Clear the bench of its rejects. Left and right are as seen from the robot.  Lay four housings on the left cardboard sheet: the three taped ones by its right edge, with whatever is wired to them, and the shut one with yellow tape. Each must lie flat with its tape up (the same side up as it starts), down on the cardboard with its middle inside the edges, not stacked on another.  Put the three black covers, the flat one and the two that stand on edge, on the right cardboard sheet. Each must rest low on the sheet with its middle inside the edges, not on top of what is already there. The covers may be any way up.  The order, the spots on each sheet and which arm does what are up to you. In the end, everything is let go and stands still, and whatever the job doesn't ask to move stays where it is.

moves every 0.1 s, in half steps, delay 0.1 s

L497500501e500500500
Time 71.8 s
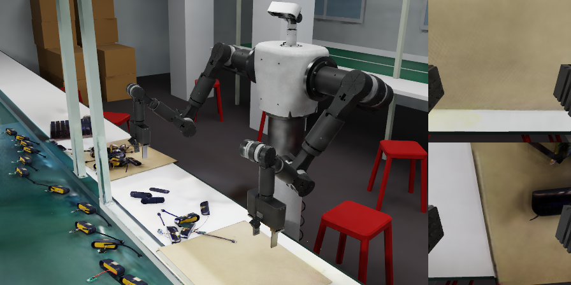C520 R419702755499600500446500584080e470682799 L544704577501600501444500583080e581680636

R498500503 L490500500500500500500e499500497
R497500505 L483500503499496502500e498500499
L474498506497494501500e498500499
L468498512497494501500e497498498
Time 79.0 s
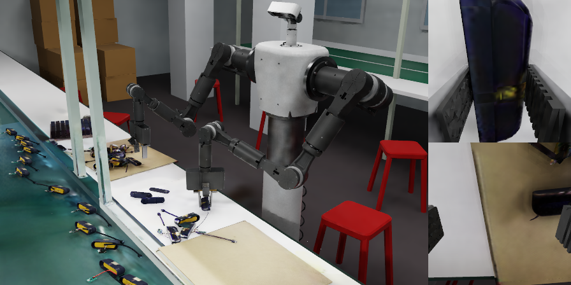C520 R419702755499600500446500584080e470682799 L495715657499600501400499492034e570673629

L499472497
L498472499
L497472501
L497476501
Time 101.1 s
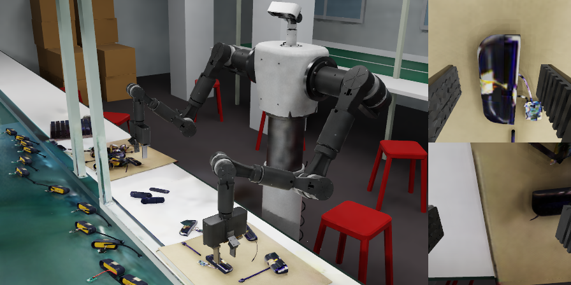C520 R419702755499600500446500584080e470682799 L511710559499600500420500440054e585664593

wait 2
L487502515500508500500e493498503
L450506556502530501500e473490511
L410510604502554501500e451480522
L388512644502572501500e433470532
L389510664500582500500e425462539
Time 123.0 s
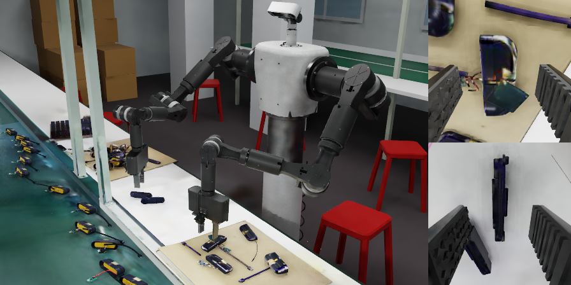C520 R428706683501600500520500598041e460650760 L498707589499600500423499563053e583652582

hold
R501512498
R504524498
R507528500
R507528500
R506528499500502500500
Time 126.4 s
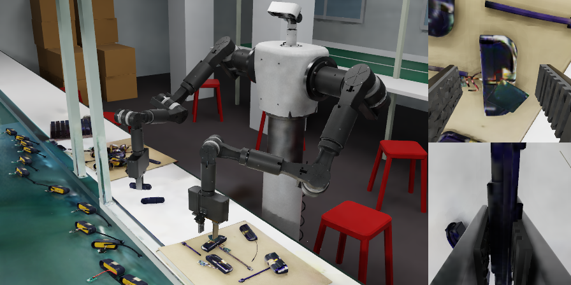C520 R427710684501600500518500598011e459653764 L498707589499600500423499563053e583652582

R386524650501488498490e444522619
R376518679500484500490e441518641
R380510692501484503490e447510650
R398500682502486504490e458500641
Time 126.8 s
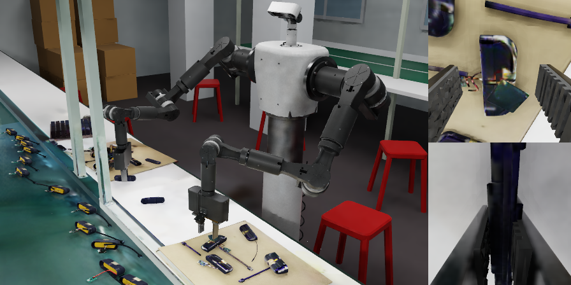C520 R405713714502600499505501600011e449655786 L498707589499600500423499563053e583652582

R423494649502488504490e470492612
R453494594503492502490e483492571
R480498540e494496527
R496500509
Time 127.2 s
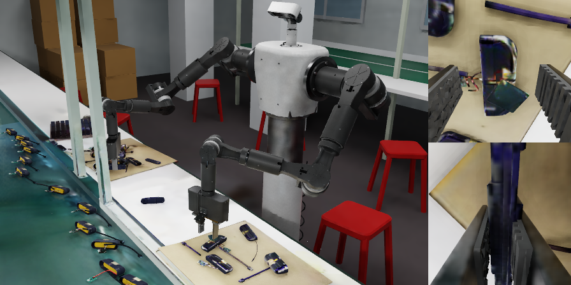C520 R392712740500600501496499600011e443655806 L498707589499600500423499563053e583652582

hold
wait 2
R500512500
R500524500
R502528501
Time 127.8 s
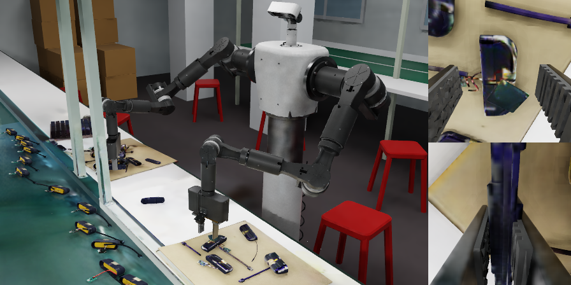C520 R392714740501600501496499600011e443655806 L498707589499600500423499563053e583652582

R503522499
R503516499
R503512499
R500506500500500500526
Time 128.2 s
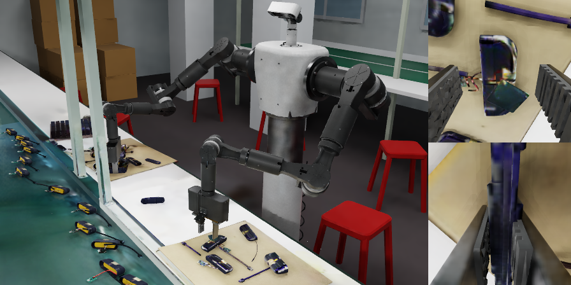C520 R392718740501600500496500600011e444657806 L498707589499600500423499563053e583652582

R500500500500500500526
R500486500500500500515
R500476500
R498472499
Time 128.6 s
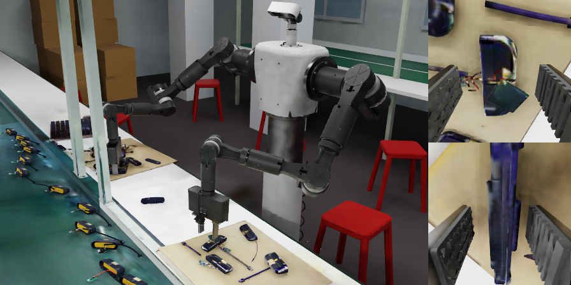C520 R392717740501600501496499600037e444656806 L498707589499600500423499563053e583652582

R498470499
R498470499
R497472501
R498472499
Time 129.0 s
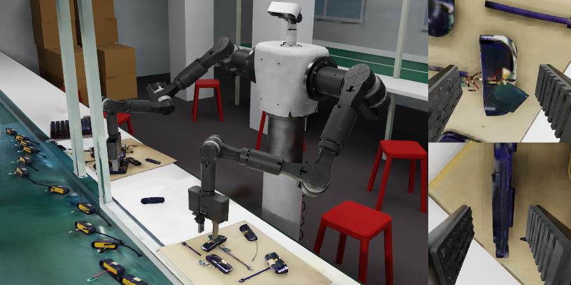C520 R392712740501600501496499600037e443655806 L498707589499600500423499563053e583652582

R498484499
R498494499
hold
hold
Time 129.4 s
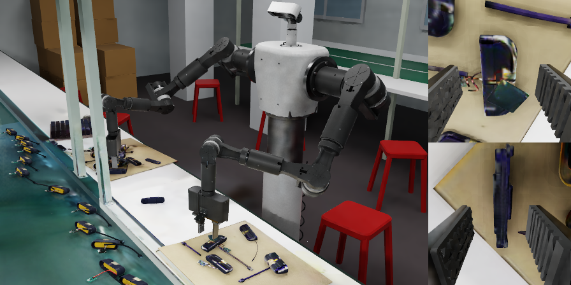C520 R392709740501600501496499600037e443654805 L498707589499600500423499563053e583652582

R508502484e502502489
R532510439e511506455
R563516378498498496500e523508409
R597514332497494493500e536504372
R626504303498492496500e550494351
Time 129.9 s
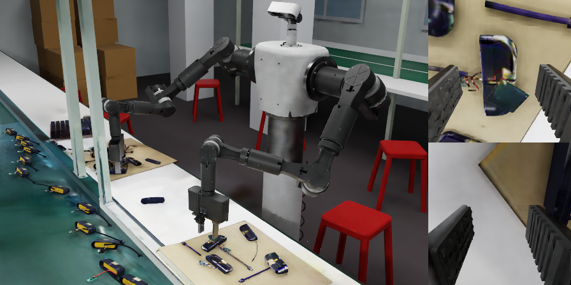C520 R401711724502600501497500600037e446654793 L498707589499600500423499563053e583652582

R645492296498490499500e562484344
R652478308499488502500e569474351
R643470336499488502500e570470371
R619470375499488502500e560470401
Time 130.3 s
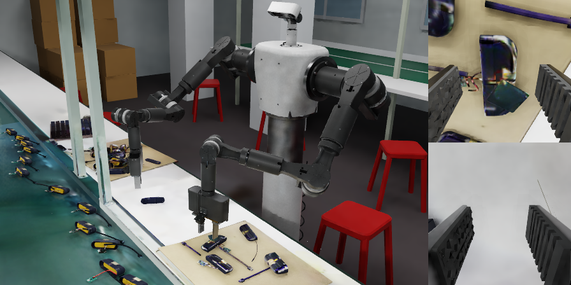C520 R429709685502600501491499600037e458652765 L498707589499600500423499563053e583652582

R578478425499492502500e539480442
R533490469e516492477
R507498493
hold
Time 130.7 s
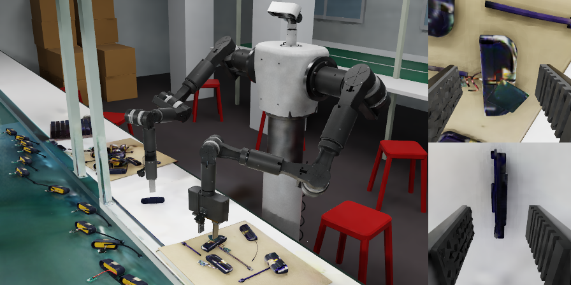C520 R442706672501600500487500599037e465648753 L498707589499600500423499563053e583652582

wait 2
R501512498
R503524499
R506528499
R504528498
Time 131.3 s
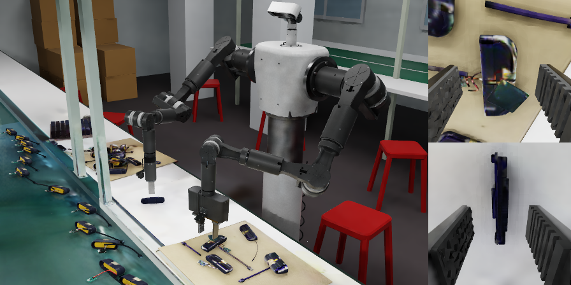C520 R442708671500600500487500599037e466648753 L498707589499600500423499563053e583652582

R504528498
R503518499
R502516501
R502522501
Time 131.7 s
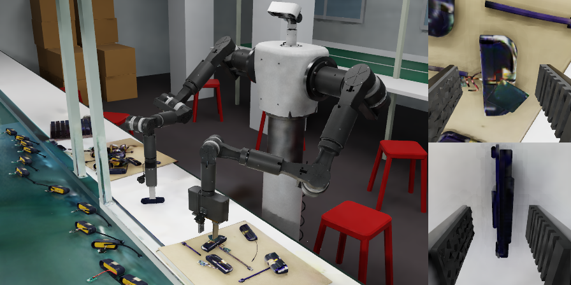C520 R442713671500600500487500599037e467650753 L498707589499600500423499563053e583652582

R502524501
R502522501
R502518501
R502514501500498500490
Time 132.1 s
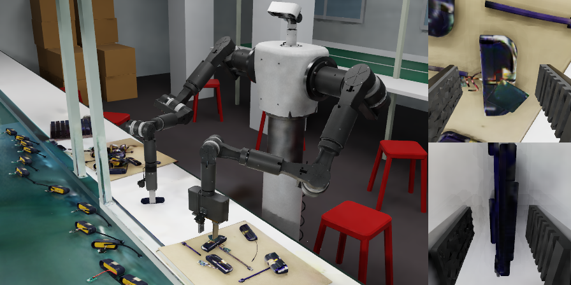C520 R442717671500600500487500599037e467651753 L498707589499600500423499563053e583652582

R500512500500498500490
R500506500500500500469
R502502501500500500472
R500500500500500500489
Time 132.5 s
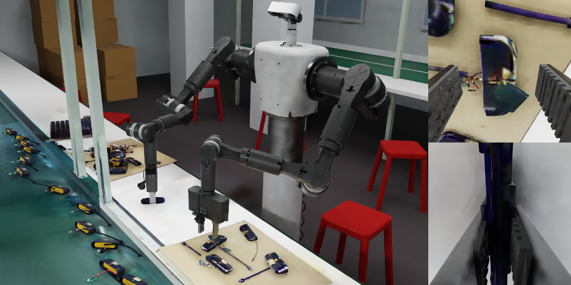C520 R442719671500600500486500599011e468651753 L498707589499600500423499563053e583652582

R500502500500500500489
R501502498500500500489
R500488500
R500476500
R498472499
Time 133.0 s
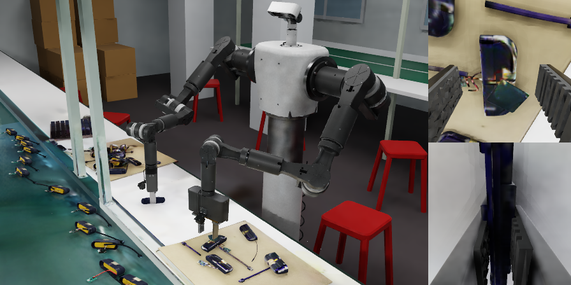C520 R442718671500600500486500599011e468651753 L498707589499600500423499563053e583652582

R498472499
R498472499e486486503
R498484499e489488502
R494496501
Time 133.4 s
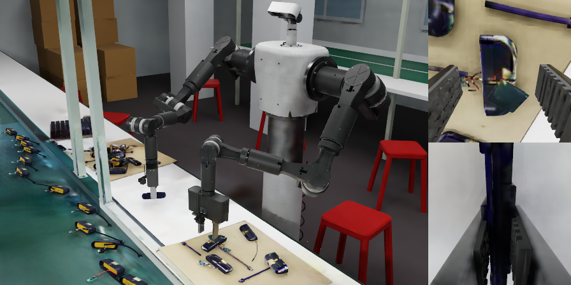C520 R443713671501600500486500599011e466650753 L498707589499600500423499563053e583652582

hold
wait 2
R499500502e501504503
R496500517498494496490e500518514
R491502535494488491490e500538532
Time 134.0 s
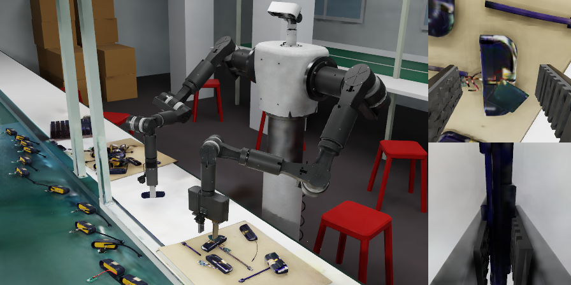C520 R442712672501600499483501599011e466652756 L498707589499600500423499563053e583652582

R481506557492486490490e504554548
R468508582492484490490e507566561
R456510608493484493490e510572574
R448512634493486496490e514576587
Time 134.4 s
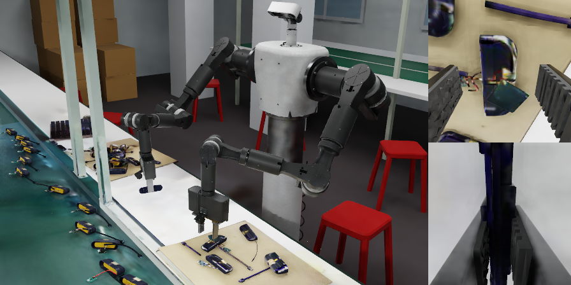C520 R438712685508600495472507596011e467661765 L498707589499600500423499563053e583652582

R444514658496486499490e518576594
R445512678498488503490e524572601
R451508687500490507490e525564602
R462506684506492509490e526554597
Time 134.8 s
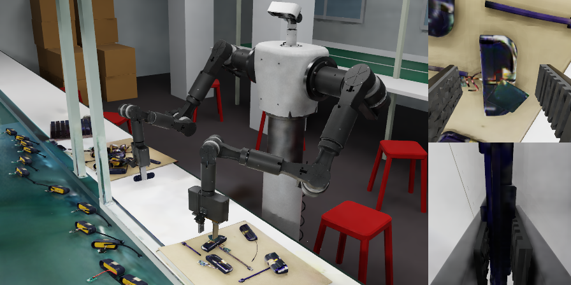C520 R426713718508599493459510591011e470676783 L498707589499600500423499563053e583652582

R474502671509494511490e525542587
R483498646509494508490e522532575
R491496613508494506490e517522557
R496496567506498506490e511512534
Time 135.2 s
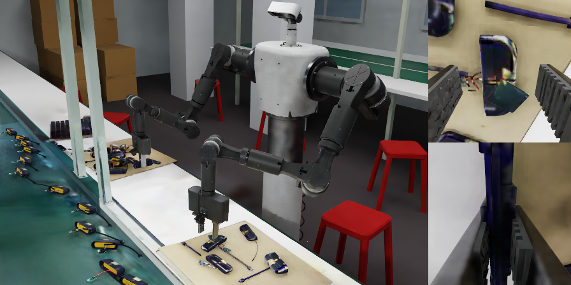C520 R421712751502600498453503588011e475684800 L498707589499600500423499563053e583652582

R499500526e505506513
R501502506
hold
hold
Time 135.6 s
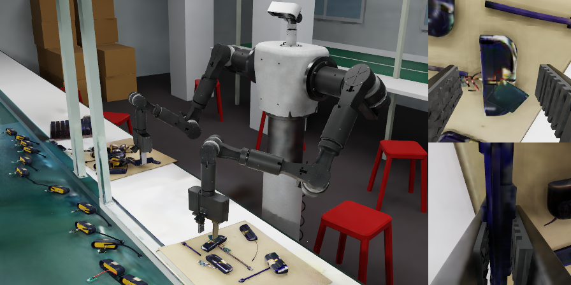C520 R421712757500600500452500588011e476686804 L498707589499600500423499563053e583652582

hold
R500512500
R502524501
R503528502
R501522503
R502514501
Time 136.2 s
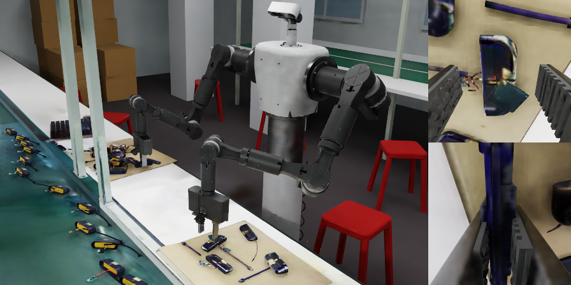C520 R421716758500600500453500588011e478687805 L498707589499600500423499563053e583652582

R502512501
R502506501501500498520e495498511
R502500501501500498520e490496510
R499486502500500500511
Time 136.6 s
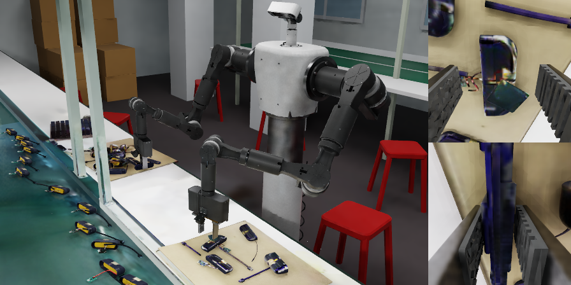C520 R421718758501600500453500588025e478687806 L498707589499600500423499563053e583652582

R498476499
R497472501
R497470501
R497470501
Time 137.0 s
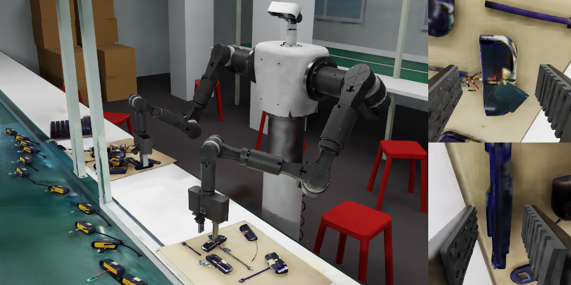C520 R422714758501600501452500588031e476686806 L498707589499600500423499563053e583652582

R498470499
R497472498e478488507
R496472499e477486509
R495484504
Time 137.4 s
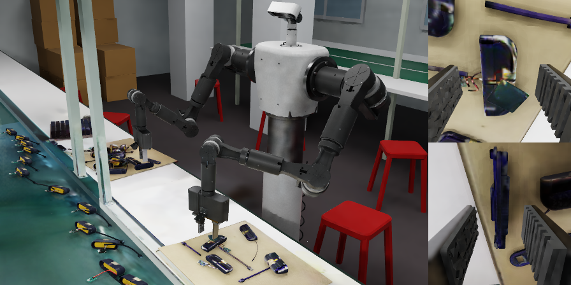C520 R421708758501600500453500588031e473684805 L498707589499600500423499563053e583652582

R497496501
hold
hold
hold
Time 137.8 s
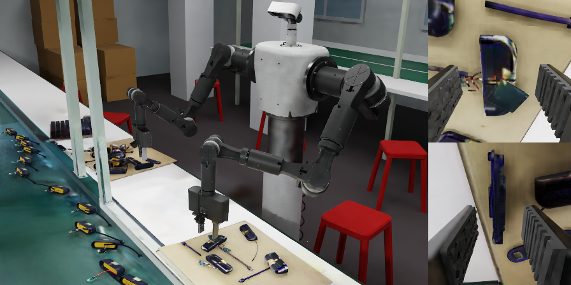C520 R421707758501600500453500588031e471683806 L498707589499600500423499563053e583652582

hold
hold
hold
hold
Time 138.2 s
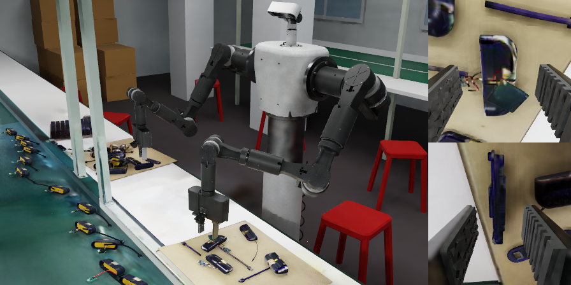C520 R421707758501600500453500588031e471683806 L498707589499600500423499563053e583652582

hold
hold
hold
hold
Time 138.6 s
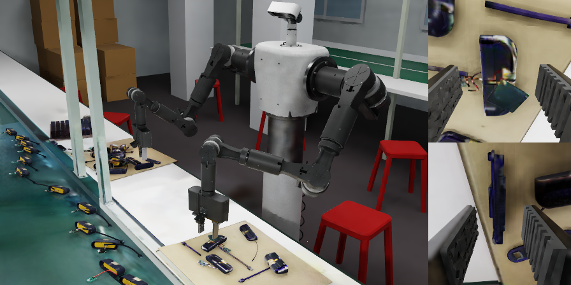C520 R421707758501600500453500588031e471683806 L498707589499600500423499563053e583652582

hold
hold
hold
hold
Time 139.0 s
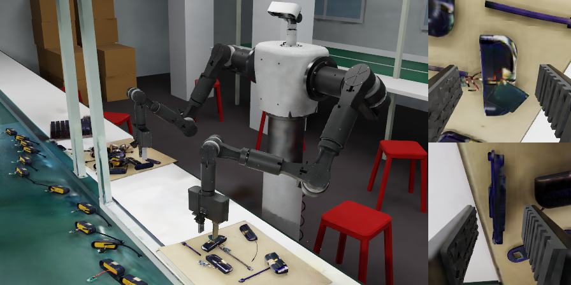C520 R421707758501600500453500588031e471683806 L498707589499600500423499563053e583652582

done
